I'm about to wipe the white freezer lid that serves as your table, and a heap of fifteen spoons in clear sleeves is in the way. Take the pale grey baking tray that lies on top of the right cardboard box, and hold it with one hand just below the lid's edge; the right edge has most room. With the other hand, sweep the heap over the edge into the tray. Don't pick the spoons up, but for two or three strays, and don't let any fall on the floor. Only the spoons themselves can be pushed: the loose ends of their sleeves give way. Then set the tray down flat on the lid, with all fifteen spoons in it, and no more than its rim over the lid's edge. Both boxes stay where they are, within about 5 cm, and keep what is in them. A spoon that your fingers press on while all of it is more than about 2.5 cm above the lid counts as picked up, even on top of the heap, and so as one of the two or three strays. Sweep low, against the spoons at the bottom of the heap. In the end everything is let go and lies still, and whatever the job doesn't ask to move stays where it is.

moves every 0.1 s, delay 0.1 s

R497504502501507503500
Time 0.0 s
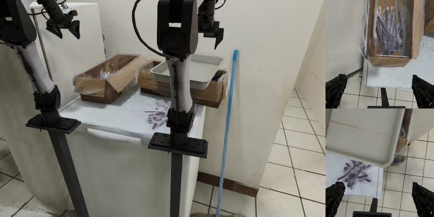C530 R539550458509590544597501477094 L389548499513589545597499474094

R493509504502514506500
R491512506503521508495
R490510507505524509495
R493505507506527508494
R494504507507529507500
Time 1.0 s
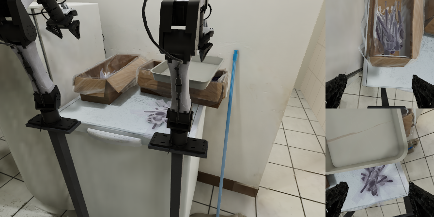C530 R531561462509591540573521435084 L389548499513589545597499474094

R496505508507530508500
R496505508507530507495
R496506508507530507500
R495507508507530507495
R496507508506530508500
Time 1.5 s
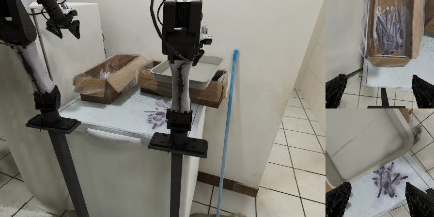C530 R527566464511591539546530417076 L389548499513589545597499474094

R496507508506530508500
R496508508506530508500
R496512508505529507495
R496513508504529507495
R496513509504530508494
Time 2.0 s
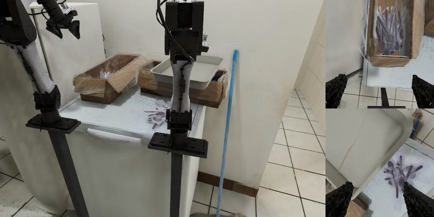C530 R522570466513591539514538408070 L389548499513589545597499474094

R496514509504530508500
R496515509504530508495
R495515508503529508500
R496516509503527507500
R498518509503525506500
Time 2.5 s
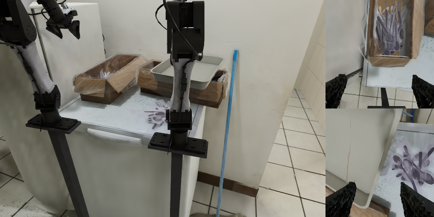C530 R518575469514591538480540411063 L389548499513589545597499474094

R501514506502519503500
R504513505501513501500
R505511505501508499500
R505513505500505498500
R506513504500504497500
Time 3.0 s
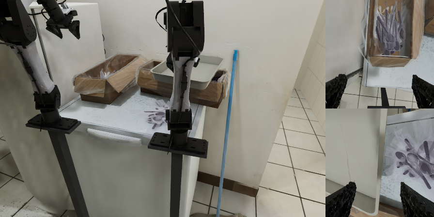C530 R517580471515592537462540417063 L389548499513589545597499474094

R506512504500503497500
R506512504500502497500
R506512504500502497500
R506509503499502497500
R506506502499502497500
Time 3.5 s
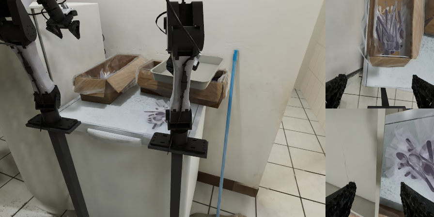C530 R517583473515592537461540417063 L389548499513589545597499474094

R506504501499502497500
R505503500499502497500
R505503500499502497500
R505503500499502497500
R505503500499502497500
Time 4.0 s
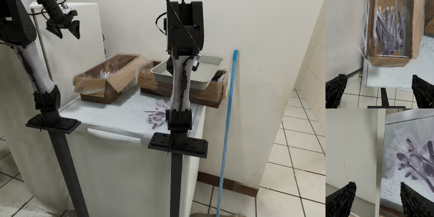C530 R518584473516592537461540417063 L389548499513589545597499474094

R504502499
R503501499
hold
hold
hold
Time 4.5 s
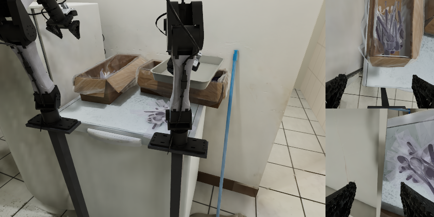C530 R519584473519591536460541418063 L389548499513589545597499474094

hold
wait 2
R501510503500499501489
R503520507500499501489
R502518507500499501494
R503517510501499501493
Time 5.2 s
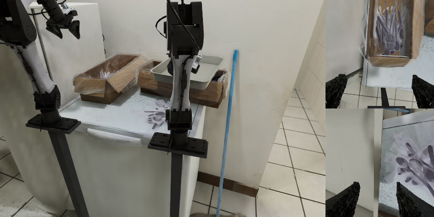C530 R519589473519592535460539417052 L389548499513589545597499474094

R502512513503499501493
R502511511502498501500
R502512510
R502510509
R501509508
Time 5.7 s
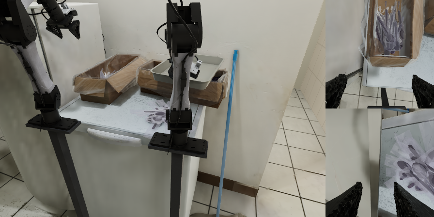C530 R521594476519592535460540418046 L389548499513589545597499474094

R500506506
R500505506502498501493
R500506505501498501493
R500508505
R501508506
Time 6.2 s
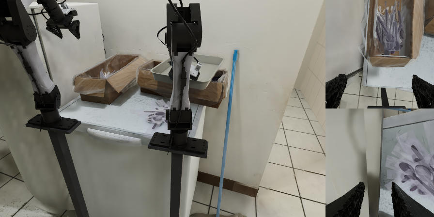C530 R521597477520591536460541418040 L389548499513589545597499474094

R501506505
R501503504501498502461
R500501502501498502461
R499500502501498502484
R499500501500498502492
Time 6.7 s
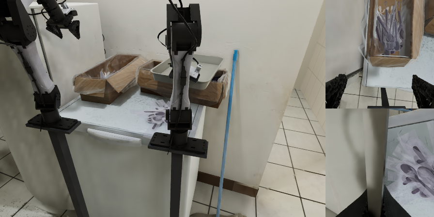C530 R522599478520591536460541418010 L389548499513589545597499474094

R499500501500498502492
R499500501500498502492
R498500501
R497500501
R498500500
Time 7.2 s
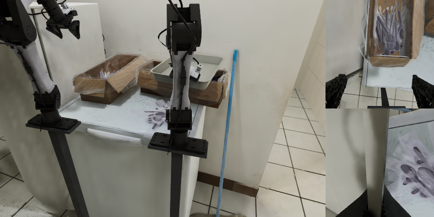C530 R522599478519591536460541418010 L389548499513589545597499474094

hold
R498500500
R498500500
R498500500
R498500500
R498500500
R498500500
R498500500
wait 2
R501486497
R504471494500498501492
R505468494
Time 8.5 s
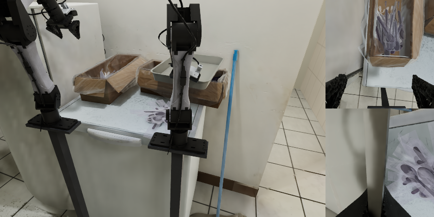C530 R522599478519592536461540417010 L389548499513589545597499474094

R507456493501498500492
R508447491501499500492
R508448493503499499492
R513444491504499498492
R519443488505499496492
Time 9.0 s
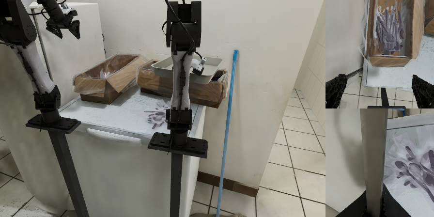C530 R523591475512595530462532413010 L389548499513589545597499474094

R518448492507500495492
R526454488509501494492
R532460485511500493492
R537462484512500493492
R541467481512500491492
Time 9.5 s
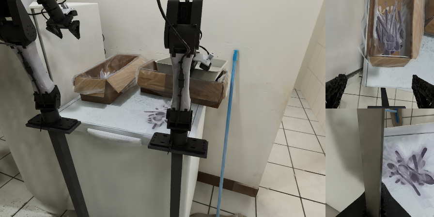C530 R530583466508596525460527412010 L389548499513589545597499474094

R540473481511498491492
R539478479509497491492
R530478488509496491492
R529478488510495491492
R531477488510495491492
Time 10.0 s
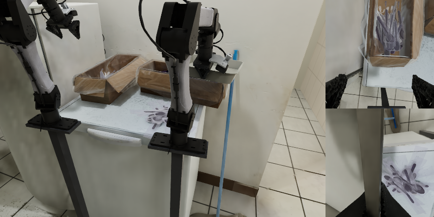C530 R543582455509596525457527414010 L389548499513589545597499474094

R537477483511495491492
R531477489510496490492
R530478488510495490492
R530479487509494490492
R534479483510493491492
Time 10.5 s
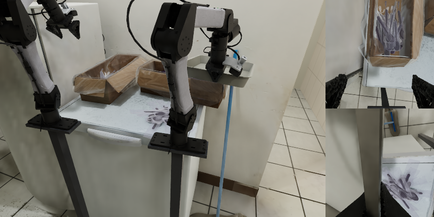C530 R554581445509596527456528415010 L389548499513589545597499474094

R529480488509495490492
R529480489508494490492
R530481489508492491492
R534482485508492492492
R532482490507494491492
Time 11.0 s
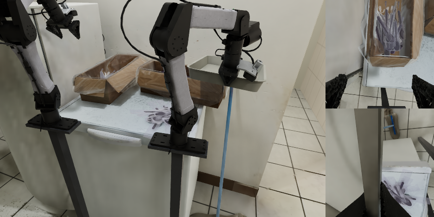C530 R563582434509595529456530415010 L389548499513589545597499474094

R533480491507493490492
R535477491508492490492
R540477487509492490492
R534478491508494490492
R532480491507493491492
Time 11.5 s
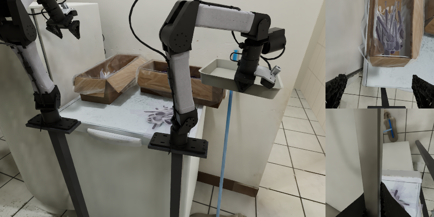C530 R574583423509595529456530415010 L389548499513589545597499474094

R532481490507492491492
R537482486508491491492
R531482489507494491492
R530482488507493492492 L509503496501504498500
R530483488507492492492 L517507492503509496500
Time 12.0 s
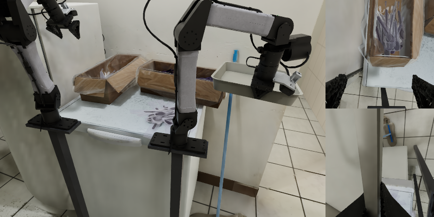C530 R585585412509595529458530415010 L389548499513589544597499474094

R534484484508492493492 L525510488504513494500
R527485488507494493492 L523503490506512494500
R526485488507494494492 L525498491508513493500
R527485488507493494492 L527499492509514493500
R533486483507493494492 L532503489508516492500
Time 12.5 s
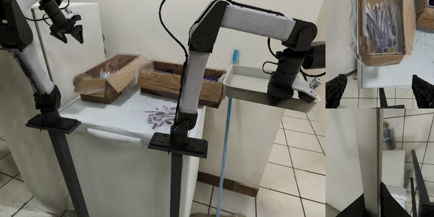C530 R595586402510595530461532413010 L395553495521588543593495464094

R525486488507495495492 L527500492507514493500
R523488488507495495492 L527499492508514492500
R522488488507495496492 L528501492508515491500
R527490483507494496492 L533504488508517491500
R521489490507496496492 L526499492508513492500
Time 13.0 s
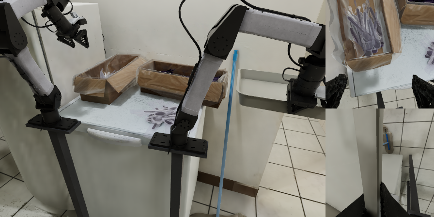C530 R606588391511595531465532412010 L403557491533585542586491450094

R518496492507496497492 L529499491509515491500
R516501494508496498492 L532501490509516490500
R517502495508495497492 L533502488508517491500
R515511494508497497492 L535501487509518490500
R512517497507497497492 L536501488510518489500
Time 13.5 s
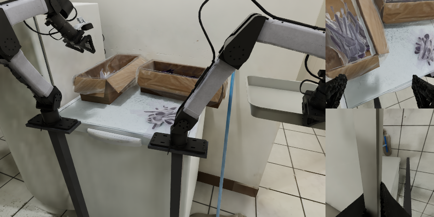C530 R612595382509594531466533412010 L413562486546580539576487436094

R514517501507497495492 L533501488509518489500
R511525505507497495492 L533500488509517489500
R507532508507498496492 L532498490509517489500
R505537509507499496492 L534500487509518489500
R508525510507499496492 L526496491508514490500
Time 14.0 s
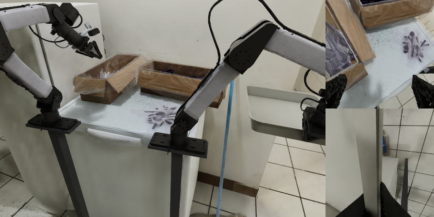C530 R613607378508595532467532411010 L424566481559574533562485423094

R510524509507499495492 L526496491508514490500
R511525508507499494492 L528495490509514490500
R508532509507499494492 L532499486509517489500
R506526510507499496492 L526497488508514490500
R507527509507499496492 L525495490508514490500
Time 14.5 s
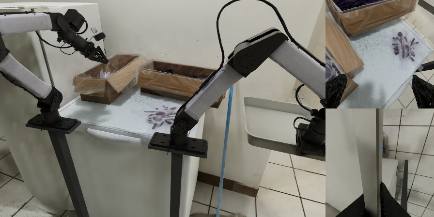C530 R613622378508594532468533411010 L433570476569568526548485413094

R509528509507499495492 L527495489508514489500
R508534508507500495492 L531497486508517489500
R506527509507500496492 L525497488507514490500
R505527509507499496492 L526495489508514490500
R507527509507499495492 L528498489508515489500
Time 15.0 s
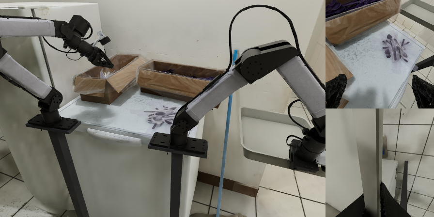C530 R612637378508594532467533411010 L441573473577562519534486407094

R507533509507499495492 L531501485508517489500
R505526510507500496492 L524500489506514491500
R497525513507500497492 L528500488507516490500
R492523515507499496492 L533501486508518488500
R493518514507499496492 L531502484507518489500
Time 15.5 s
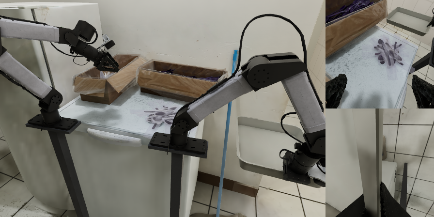C530 R611650378509594532468533411009 L449576468583555509518489402094

R483513517507500497492 L531503485507518489500
R475506520507500496492 L532500486508517487500
R473500520507500496492 L531501485507517488500
R475488520507500494492 L527508488506515489500
R485476517505500490492 L525510493506512490500
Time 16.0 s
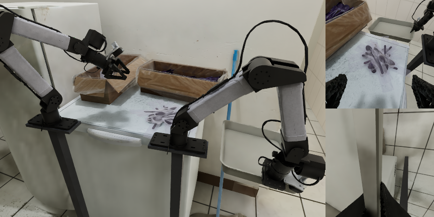C530 R594662382503594533466532412009 L460582463587549495499492400094

R489471516505500488492 L523514495506511490500
R496474514505500489492 L518510495505509491500
R495479515506500491492 L515508497505507492500
R495482514506500492492 L513507498505506492500
R493482515506500493492 L512509498504505494500
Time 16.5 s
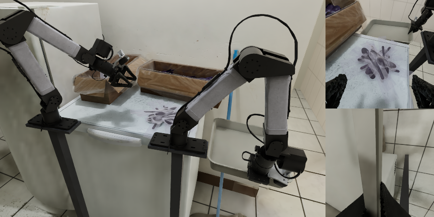C530 R584659386506594532467532411010 L466590463589545490492495400094

R496482514506500494492 L509510498503504495500
R500483513506500493492 L508506498503504495500
R503484512507500493492 L507504498503504495500
R503484512507500494492 L506504497502504495500
R503484512507500494492 L505504496502504496500
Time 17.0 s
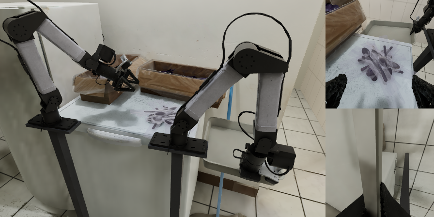C530 R578658387507595532468532411010 L469595464589544490491496400094

R503484512507500494492 L505504496502504496500
R502484513507500494492 L505504496502504496500
R505485512507500495492 L504503495501504497500
R507485511507500495492 L503501495501504497500
R510486510507500495492 L502498494501503497500
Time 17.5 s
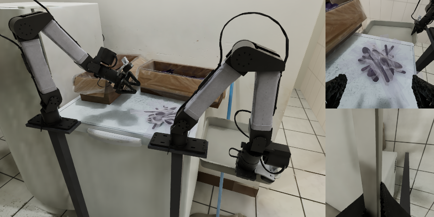C530 R575657388508595532468532411010 L470598465589544490491497400094

R510486510507500495492 L502498494501503497500
R509486510507500495492 L502499494501503497500
R509486510507500495492 L501499495501503498500
R508487510507500496492 L501499495500503498500
R504491509506500498492 L501499496500503498500
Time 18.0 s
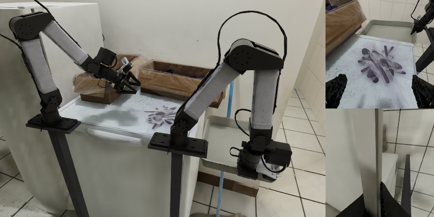C530 R577656389511594533469535412010 L470598464590542490490498401094

R499496508505500500492 L501500497
R497498505503500501492 L500500498
R496499503
R496500502
R497500501
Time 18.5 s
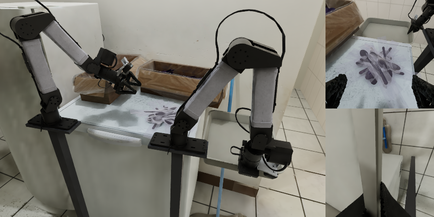C530 R578654391513592537470540413010 L470597463590541488487498401094

R498500500
hold
hold
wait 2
R496501501 L502515501
R493501502499499500492 L505530502
